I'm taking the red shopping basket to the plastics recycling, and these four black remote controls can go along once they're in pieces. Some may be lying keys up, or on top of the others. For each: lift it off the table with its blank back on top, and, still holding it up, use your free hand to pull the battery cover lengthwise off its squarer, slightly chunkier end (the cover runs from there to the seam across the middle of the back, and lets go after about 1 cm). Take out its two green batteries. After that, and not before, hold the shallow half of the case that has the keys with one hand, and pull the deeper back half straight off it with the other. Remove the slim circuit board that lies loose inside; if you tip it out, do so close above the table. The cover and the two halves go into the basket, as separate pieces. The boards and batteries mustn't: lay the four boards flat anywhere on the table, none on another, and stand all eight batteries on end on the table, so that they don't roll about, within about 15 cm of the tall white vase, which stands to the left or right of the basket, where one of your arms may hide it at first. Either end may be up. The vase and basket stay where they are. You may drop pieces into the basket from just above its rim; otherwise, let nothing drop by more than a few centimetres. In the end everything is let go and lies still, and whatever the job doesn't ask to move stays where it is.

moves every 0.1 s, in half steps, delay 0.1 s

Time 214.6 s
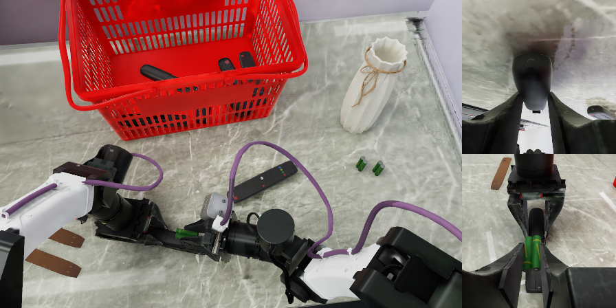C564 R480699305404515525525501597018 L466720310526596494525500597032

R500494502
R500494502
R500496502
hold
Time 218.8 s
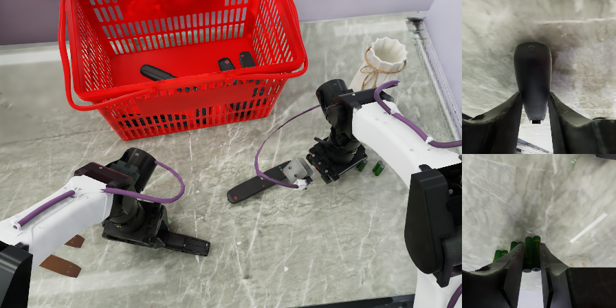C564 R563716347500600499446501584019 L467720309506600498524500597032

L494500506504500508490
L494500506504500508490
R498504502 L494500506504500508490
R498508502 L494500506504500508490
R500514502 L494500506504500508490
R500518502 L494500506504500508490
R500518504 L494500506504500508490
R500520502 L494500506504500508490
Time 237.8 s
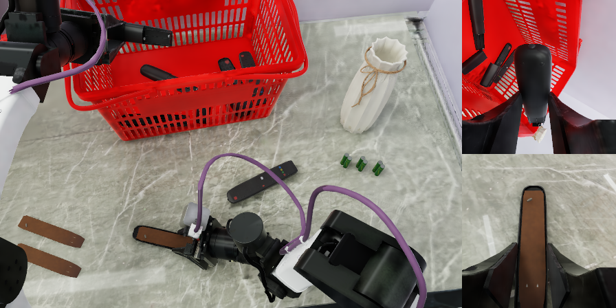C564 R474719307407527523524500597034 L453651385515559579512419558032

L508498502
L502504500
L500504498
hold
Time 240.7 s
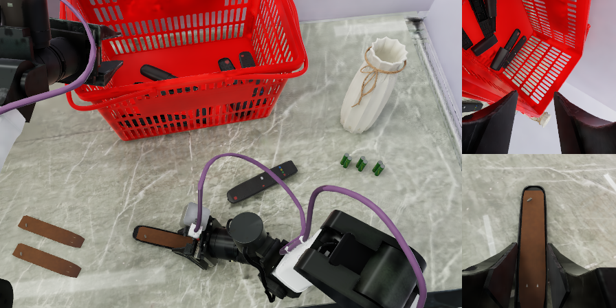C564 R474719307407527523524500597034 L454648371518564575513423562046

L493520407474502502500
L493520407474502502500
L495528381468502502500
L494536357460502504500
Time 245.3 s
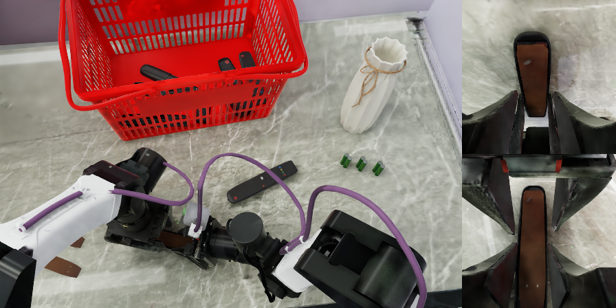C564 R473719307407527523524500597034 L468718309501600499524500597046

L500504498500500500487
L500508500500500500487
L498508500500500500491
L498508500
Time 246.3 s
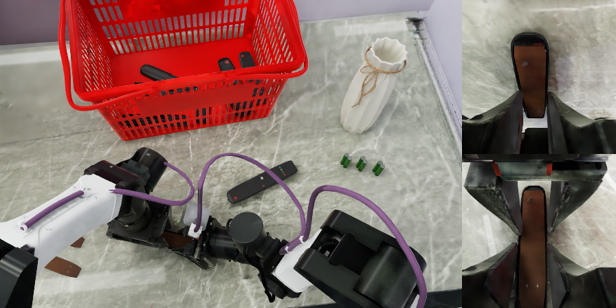C564 R473719307407527523524500597034 L469719309501600500524500597034

L496510494
L496512494
L496510494
L498506496
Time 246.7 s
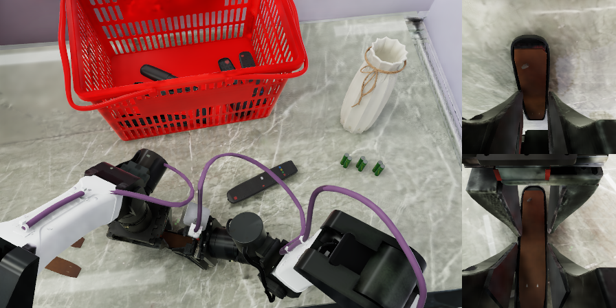C564 R473719307407527523524500597034 L468720309501600500524500597034

L498504496
L498502496
L498502496
L498502496
L498502496
L498502496
L498502496
L498502496
L498502496500500502489
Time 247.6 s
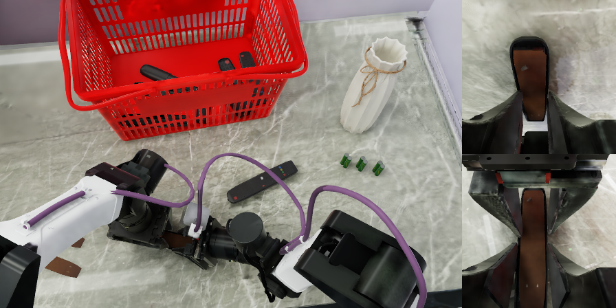C564 R473719307407527523524500597034 L468720309501600500524500597034

L498502496500500502489
L498502498500500502491
L496502500500500502495
hold
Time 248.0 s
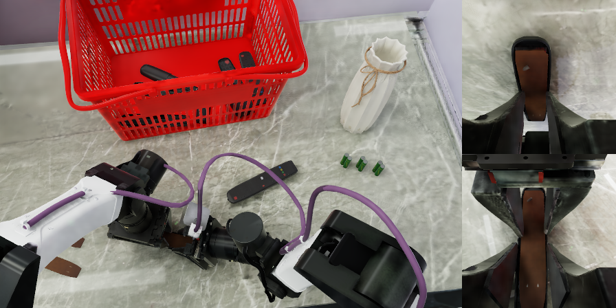C564 R473719307407527523524500597034 L468720309501600500524500597028

hold
L498502500500500502506
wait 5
R500500500500500500532
R500500500500500500532
R500500500500500500531
hold
hold
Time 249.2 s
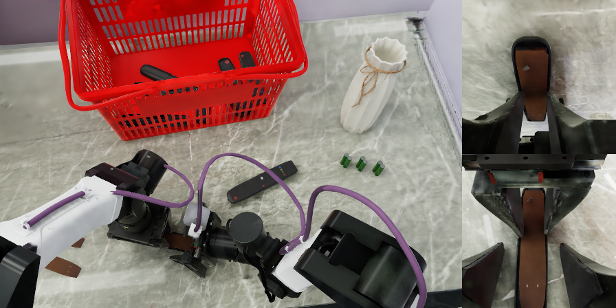C564 R473719307407527523524500597065 L468720309501600500524500597028

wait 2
L498494500
L498488500
R500498500 L498482500
R500496500 L498476502
L492464504
L484454507
R500496500 L463448512
R500496500 L451442521504502496500
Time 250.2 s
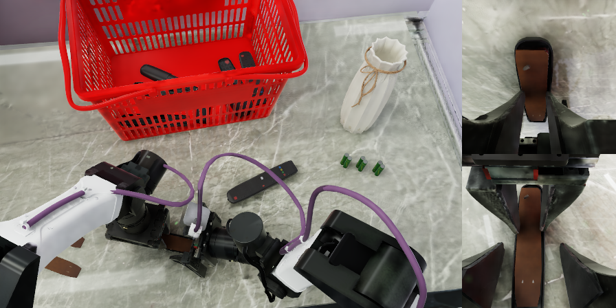C564 R473719307407527523524500597065 L466720307498600497524503597028

L442442533508502492500
L444444535511504491500
L454450533511508491500
L462456532511508491500
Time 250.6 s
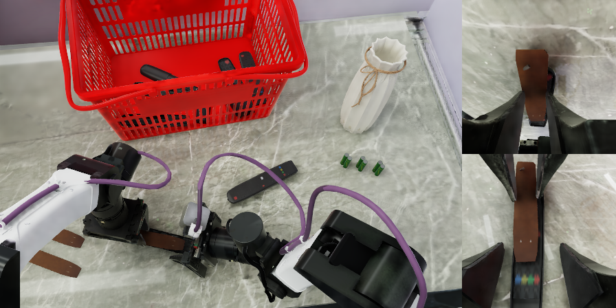C564 R474719307407527523524500597065 L456718309496600495521506598028

L474458529513510491500
L484458529513508491500
L496458528513508491500
L504458526515506491500
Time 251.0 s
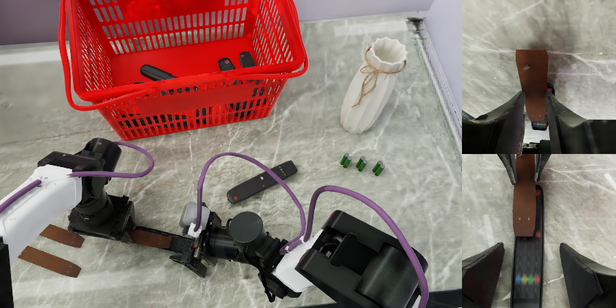C564 R474718307407527523524500597065 L450717310497600494522507597028

L508458527515506491500
L511460525515504491500
L508458527515504491500
L510460527515502491500
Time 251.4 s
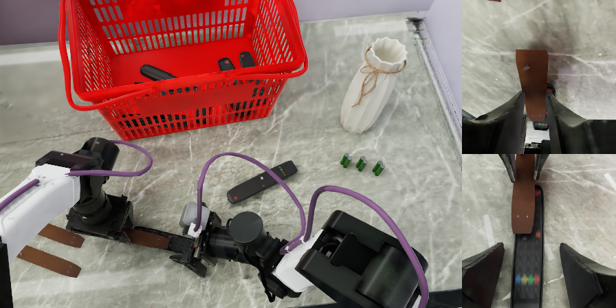C564 R474718307407527523524500597065 L449717310497600494524507597028

L509462525513502491500
L509476515508502492500
L508492502500502494500
L506502496
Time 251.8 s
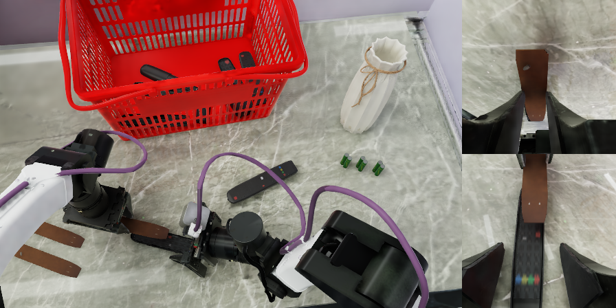C564 R474718307407527523524500597065 L450712314499600501525499597028

L504504496
L502504498
L502504500
hold
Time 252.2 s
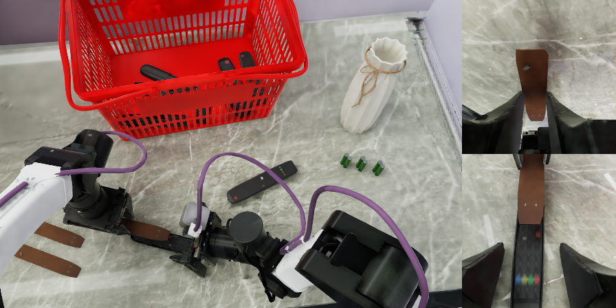C564 R474718307407527523524500597065 L450712313500600500525500597028

hold
L500504500
L500504500
L500504500
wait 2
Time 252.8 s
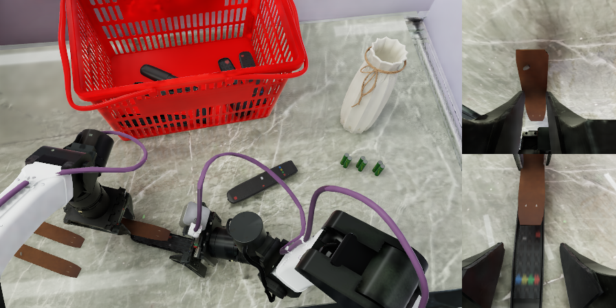C564 R474718307407527523524500597065 L450712313500600499525501597028

hold
hold
R500500500500500500460 L484502505
R500500500500500500460 L467502512
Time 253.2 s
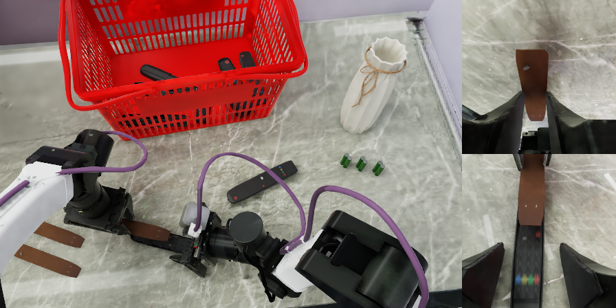C564 R474718307407527523524500597061 L450712313500600499525501597028

R500500500500500500460 L441504523502502500500
R500500500500500500466 L420504529502506500500
R500500500500500500466 L412506531502512502500
R500500500500500500466 L410506533502516502500
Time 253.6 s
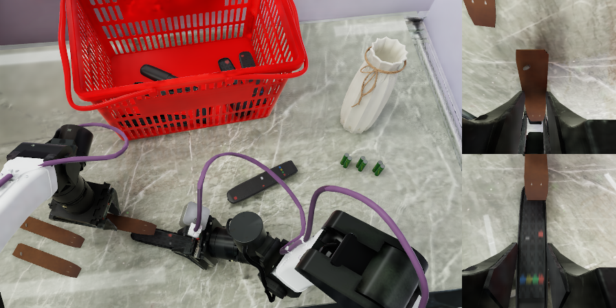C564 R473718307407527523524500597034 L441712316501600499522501597028

R508476498 L412506533502518502500
R514450495 L412506533502518502500
R534410496500504500490 L412504531502518500500
R552388497498506498490 L412506529500518502500
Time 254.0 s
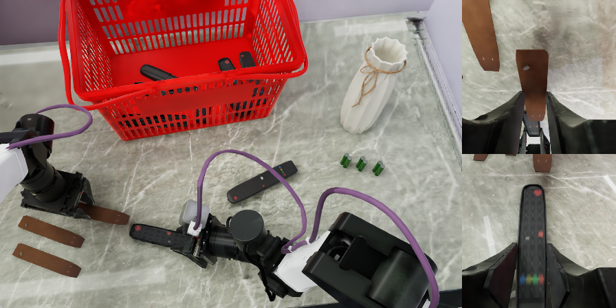C564 R473713307406525524524499597034 L427713322501600499525500597028

R574394502494512494490 L414504527500518502500
R586410509491518487490 L416506523500518502500
R593436512485522483490 L429504518500516500500
R597454516479526479490 L437504514498514500500
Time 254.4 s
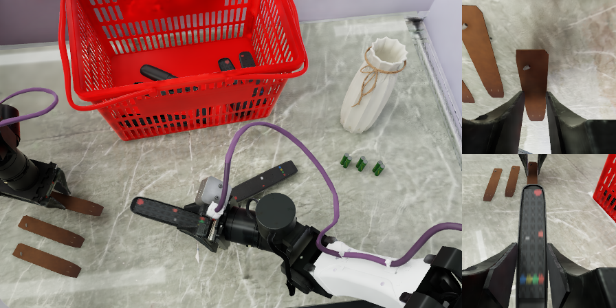C564 R481685310406517530530495595034 L414714328501600500529499596028

R597460526477530477490 L453502509498512500500
R594454538477534479490 L465502508498512502500
R587440553481536481490 L482508499498510502500
R582432563483538485490 L490512497498508502500
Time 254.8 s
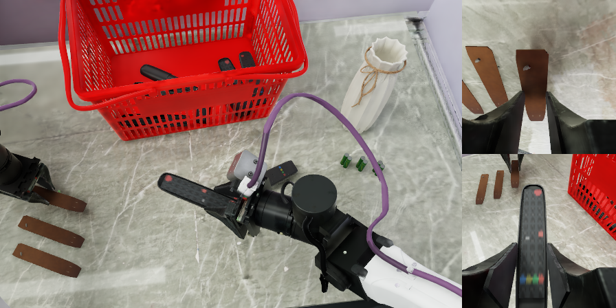C564 R495670314411521541542497591034 L406715331501600500532499595028

R580438573481538485490 L496522496
R577446581481540485490 L496530496
R570456596481540485490 L496532498
R562464610481542487490 L496534498
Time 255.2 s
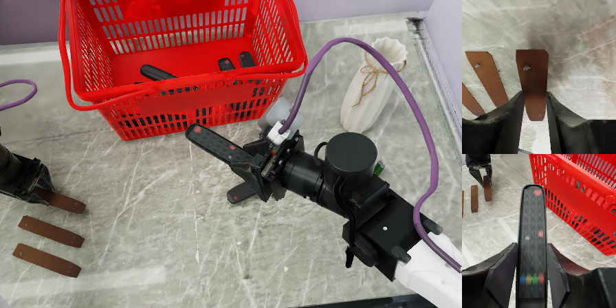C564 R506652325420522556557498582034 L406716331501600500534500594028

R547484627479542487490 L496532494
R538504640477542489490 L498530492
R529520648479542489490 L499526490
R525522652481542491490 L499520490
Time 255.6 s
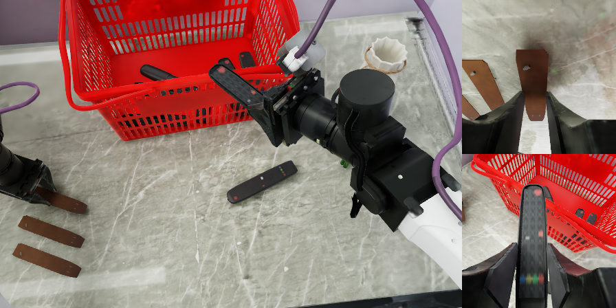C564 R513641344433526569572499570034 L406719331501600500534500594028

R519524655484542491490 L499518490
R515526657486540493490 L499516490
R509536659488538493490 L499516490
R505546659486536493490 L499516490
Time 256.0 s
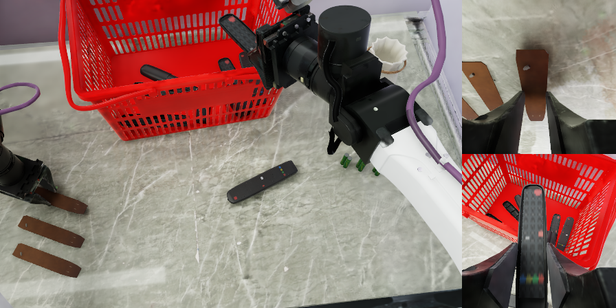C564 R514638367446529579582500557034 L406719331501600500534499594028

R493562650486530493490 L499514490
R486574639486526493490 L496508494
R481586615486518493490 L496504498
R480590597486512493490
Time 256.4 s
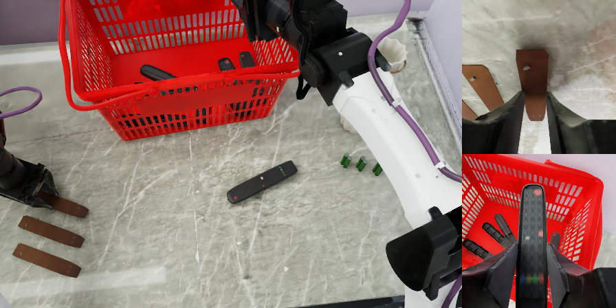C564 R511640389456529585589500547034 L406721330501600499535500594028

R486584571486510493490
R491574556488508495490
R500564534488508495490
R503556518488506495490
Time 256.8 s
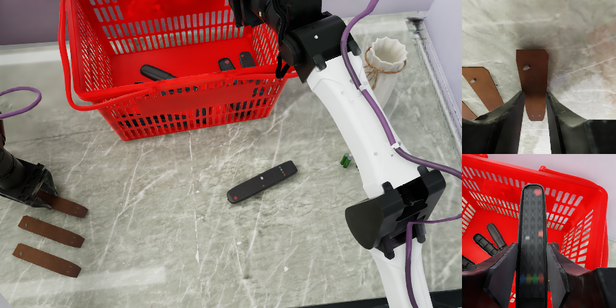C564 R507645400457529586590500545034 L405721330501600500535500594028

R507554510486506493490
R507548510488506495490
R505546512490506495490
R505554512488506495490
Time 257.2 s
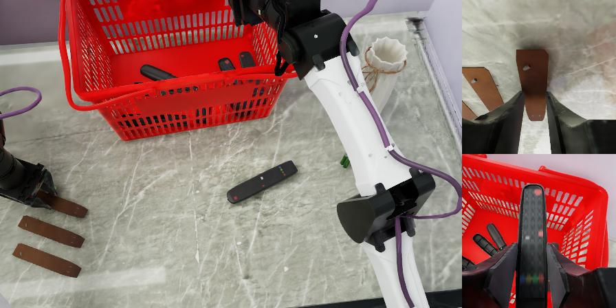C564 R507645401458530586590500544034 L405721330500600500535500594028

R505554512488504495490
R504538508492504496490
R504510504
R504484502
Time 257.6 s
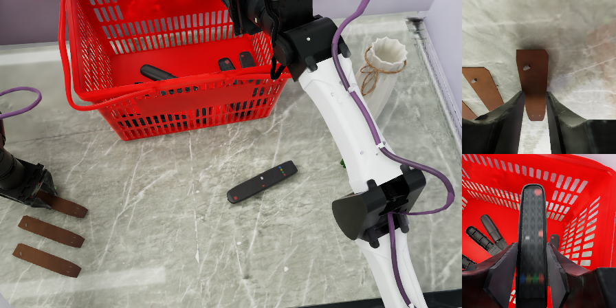C564 R507655402461537584590500543034 L405721330500600500535500594028

R502472500506500502490
R500478500
R500488502
R498490500
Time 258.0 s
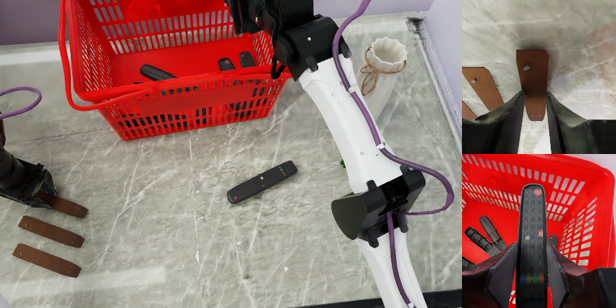C564 R508653402461536585591500542034 L405721330500600500535500594028

R498490500
R498490500
R498490500
R498490500
R498490500
R498490500
R498492500
R498492500
R500494500
R500494500
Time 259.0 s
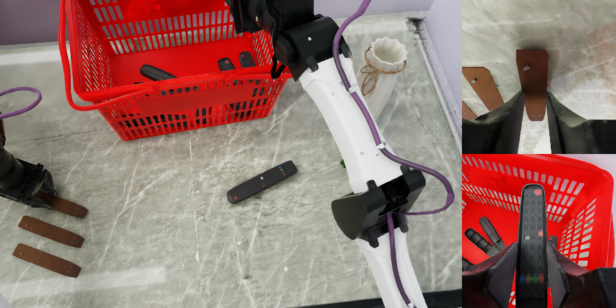C564 R508653402461536585591500542034 L405721330500600500535500594028

R500496500
R500496500
R500496500500500500522 L500500500500500498527
R500496500500500500522 L500500500500500498527
R500496500500500500521 L500500500500500500521
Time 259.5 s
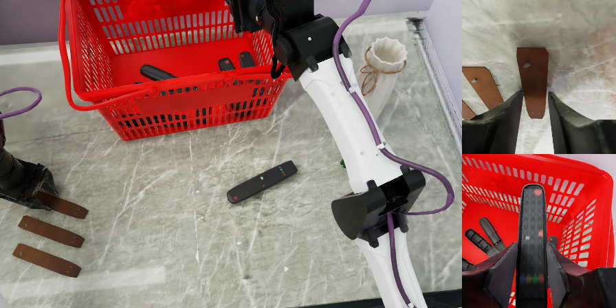C564 R508653402461535585591500542044 L405721330500600499535500594043

hold
hold
hold
hold
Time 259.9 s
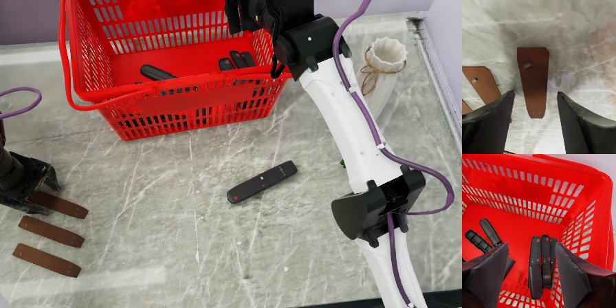C564 R507652403461535585591500542055 L405721330500600499535501594054

R510500475495496490500 L500474502
R519500449491492479500 L500448502
R526500429490488471500 L524414497510504499500
R529494418490484467500 L546380501522508497500
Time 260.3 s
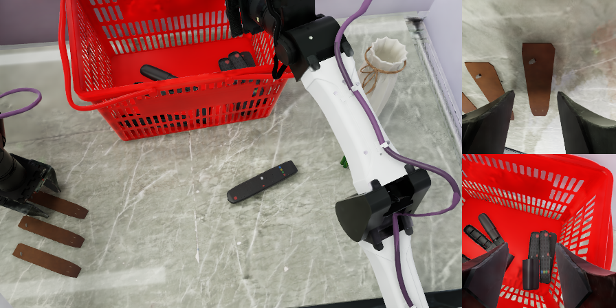C564 R510656397463544581590496543055 L406719328502600496535503594054

R520468431502482472500 L582372495540516494500
R518490437498480470500 L615380485549522493500
R518528431488480463500 L642406474551528487500
R516546425480478459500 L643422484553528485500
